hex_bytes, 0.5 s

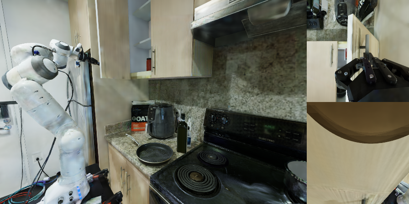R -465 -166 1132, 78 36 51, -55 1 83, 12. Camera 541, 0 15 99, 100 1 0

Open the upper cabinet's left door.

8018047FE8067FE804FF3
